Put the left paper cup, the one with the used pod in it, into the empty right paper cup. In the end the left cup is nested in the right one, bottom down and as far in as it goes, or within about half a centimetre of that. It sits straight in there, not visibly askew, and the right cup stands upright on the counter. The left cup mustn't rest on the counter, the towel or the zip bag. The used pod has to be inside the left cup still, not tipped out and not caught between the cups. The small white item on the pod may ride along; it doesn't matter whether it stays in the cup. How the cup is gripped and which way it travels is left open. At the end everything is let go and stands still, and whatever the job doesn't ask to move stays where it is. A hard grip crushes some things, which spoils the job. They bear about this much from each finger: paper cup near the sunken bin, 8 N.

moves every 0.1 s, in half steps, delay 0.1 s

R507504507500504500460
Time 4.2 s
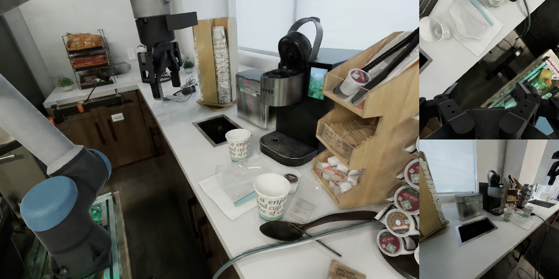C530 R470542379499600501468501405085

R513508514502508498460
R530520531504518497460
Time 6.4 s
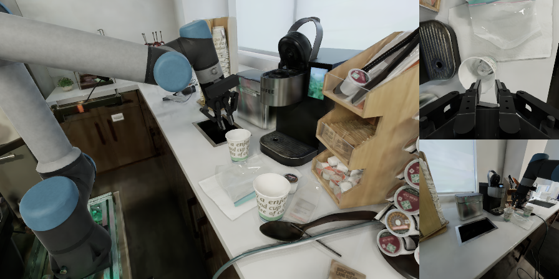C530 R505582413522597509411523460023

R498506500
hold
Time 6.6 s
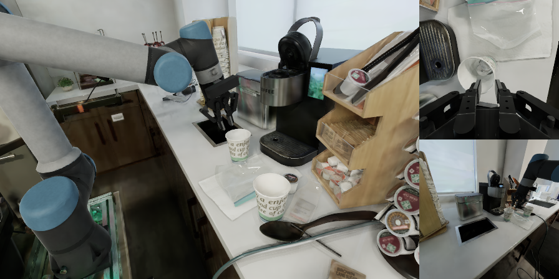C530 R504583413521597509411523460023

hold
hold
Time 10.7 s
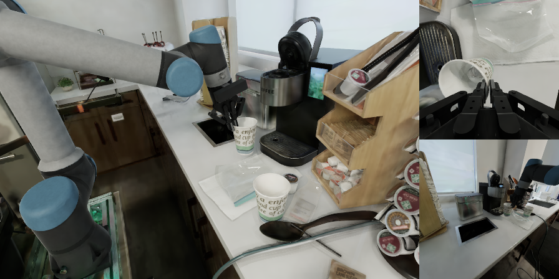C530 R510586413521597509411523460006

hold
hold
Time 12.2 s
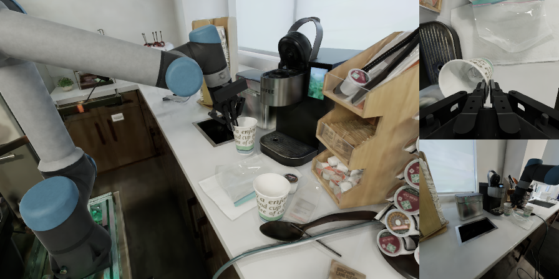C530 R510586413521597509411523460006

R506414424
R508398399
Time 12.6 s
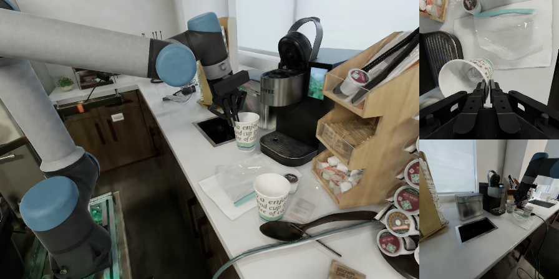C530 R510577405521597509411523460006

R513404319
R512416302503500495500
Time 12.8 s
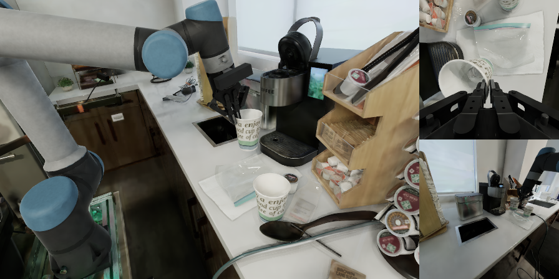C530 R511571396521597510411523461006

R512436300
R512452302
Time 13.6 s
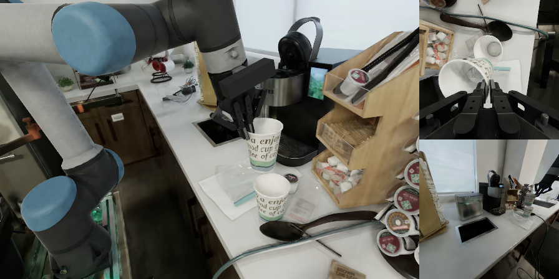C530 R514563357522597512411525461006

R500494480
R500494490
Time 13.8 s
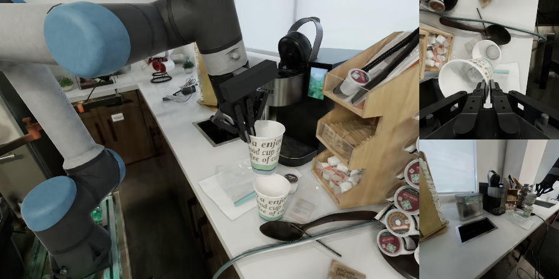C530 R514563354522597512411525461006

R501494494
R501494496
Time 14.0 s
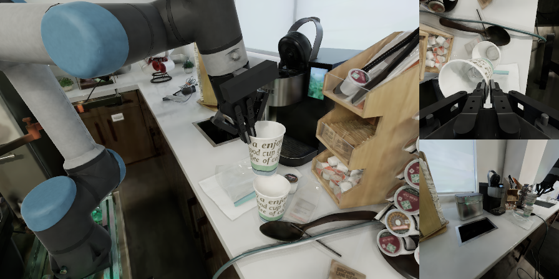C530 R514563354522597512411525461006

R502494498
hold
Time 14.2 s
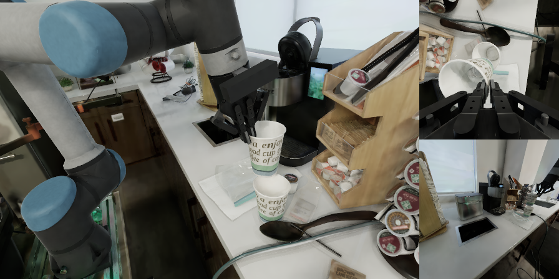C530 R514563353522597512411525461006

hold
hold
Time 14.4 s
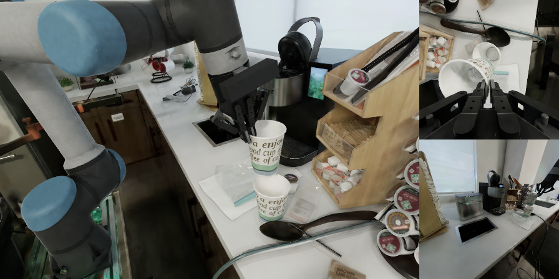C530 R514562353523597512411526461006

hold
hold
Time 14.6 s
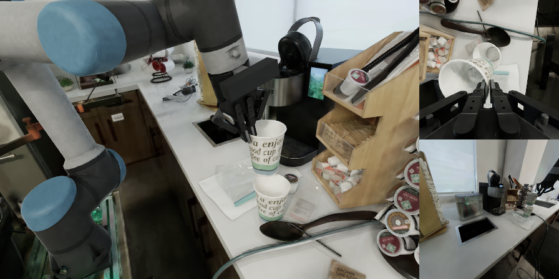C530 R514562353523597512412526461006

hold
R502502498
R505502493
R512506479
R518510468
R522530463
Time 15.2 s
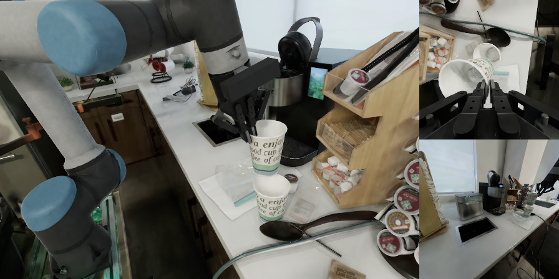C530 R514562352523597512411526461006

R522548463
R517570472
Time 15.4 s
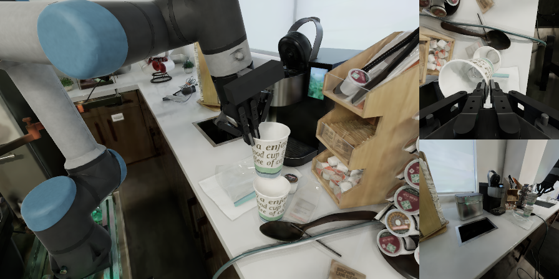C530 R516563350523597512412526461006

R510588480
R506602489
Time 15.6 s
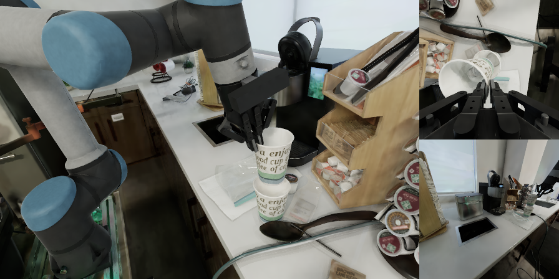C530 R517566348523597512412526461006

R503610493
R499610496
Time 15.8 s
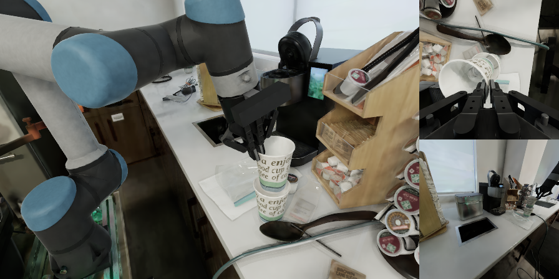C530 R517572348523597512412526461006

R500606498
R498596498
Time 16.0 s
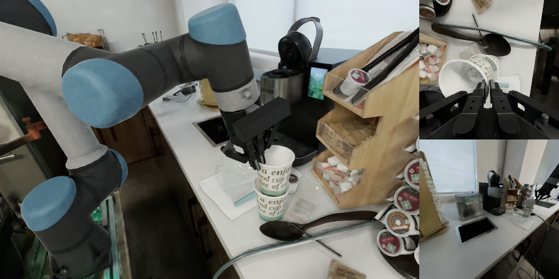C530 R517578347523597512412526461006

R498586498
R498568498
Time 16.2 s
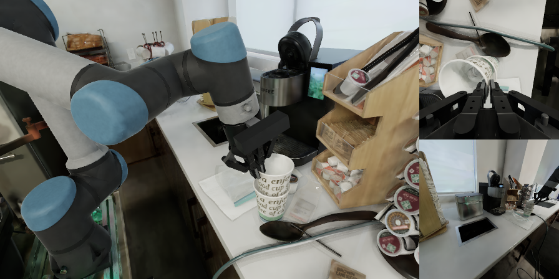C530 R517584347523597512412526461006

R498554498
R498538498
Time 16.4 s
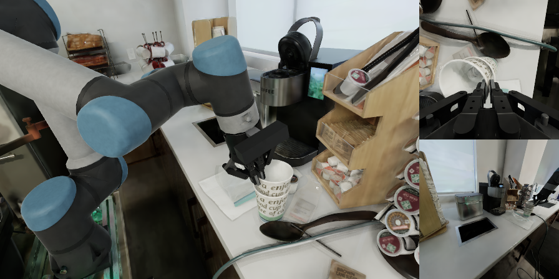C530 R517588347523597512412526461006

R498526500
R498516500
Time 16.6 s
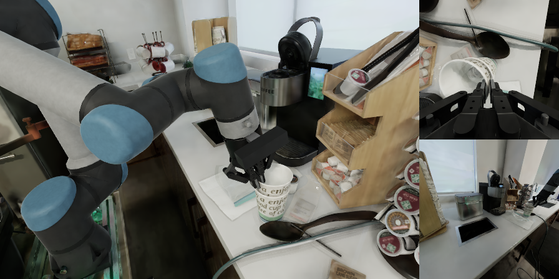C530 R517590347523597512412526461006

R498512500
R498508500
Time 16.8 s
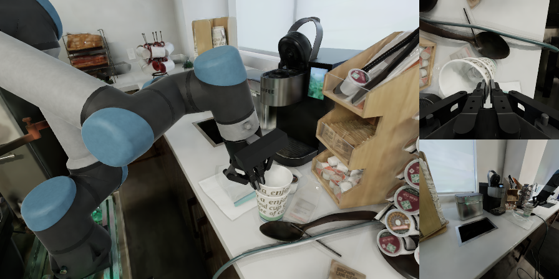C530 R517591347523597512412526461006

R498508500
R498506500
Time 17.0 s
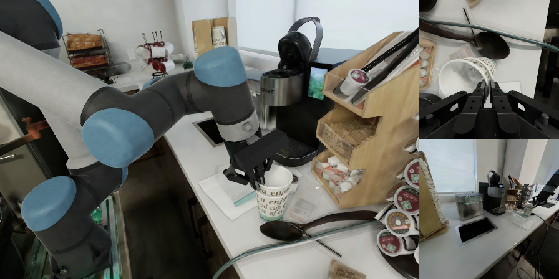C530 R517591347523597512412526461006

R498504500
hold
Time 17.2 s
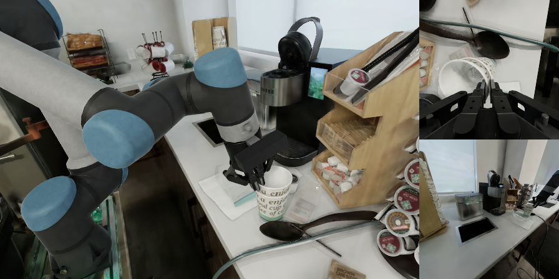C530 R517592347523597512412526461006

hold
hold
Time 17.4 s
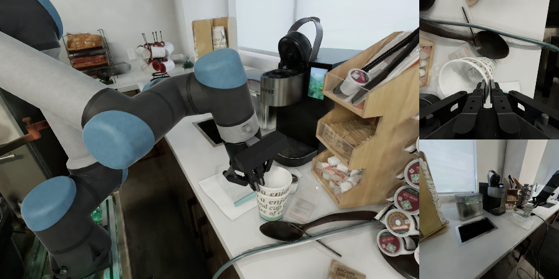C530 R517592347523597512411526461006

hold
R502498498500500500511
R502498498500500500511
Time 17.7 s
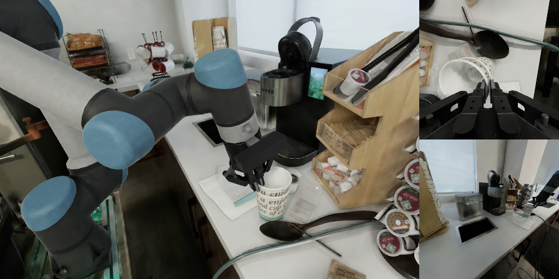C530 R517592347523597512411526461006

R502496498500500500511
R502496500500500500511
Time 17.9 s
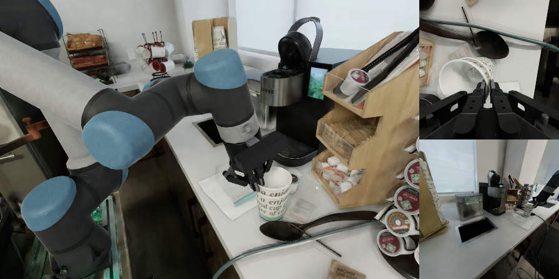C530 R517592347523597512411526461009

R500486498500500500506
R498476498
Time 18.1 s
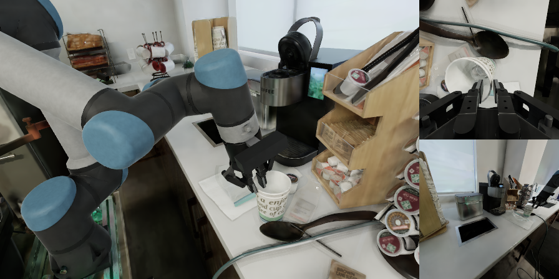C530 R517592347522597512411525461017

R489450496
R482424491
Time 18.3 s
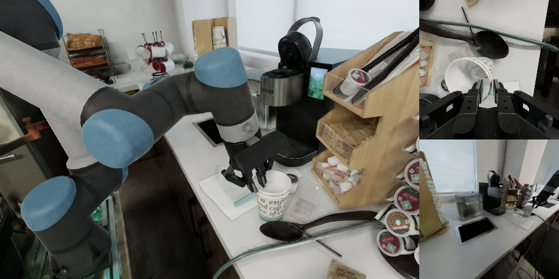C530 R517591347522597512411525461017

R471406487
R464396482
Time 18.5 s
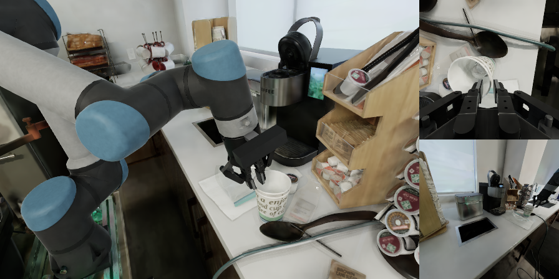C530 R516587347522597512411525461018

R464406484
R467420486
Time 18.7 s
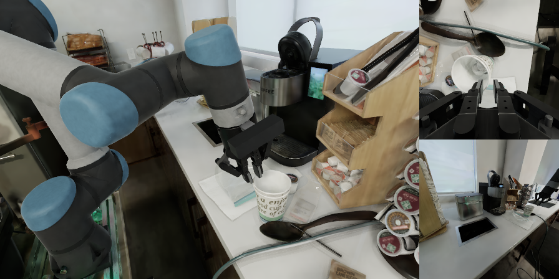C530 R514582346522597512411525461018

R476444490
R484464493
